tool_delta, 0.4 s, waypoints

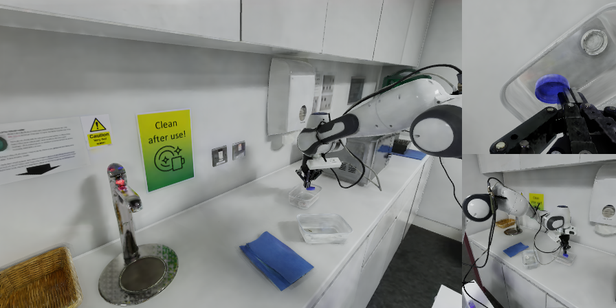R 349 466 928, 0 99 13, -99 2 -16, 3. Camera 539, 0 32 95, 100 0 0

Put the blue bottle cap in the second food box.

R488493531501501500498
